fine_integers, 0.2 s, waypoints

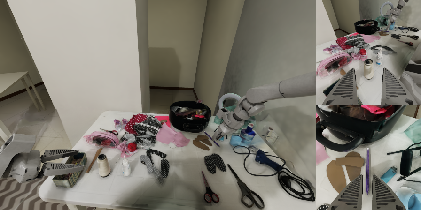R 485 -343 30, 32 11 -94, 34 -94 0, 26. L 209 349 171, 53 -63 -57, -76 -65 0, 79. Base. Camera -119 28 616, 87 0 -49, 1 -100 1
48539,-34298,3049,-29938,-5270,-5304,2636,20947,34880,17084,22552,-10449,11777,7920,0,0,0

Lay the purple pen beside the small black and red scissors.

48677,-34265,2578,-29938,-5270,-5304,2660,20937,34871,17076,22571,-10445,11764,8036,0,0,-3
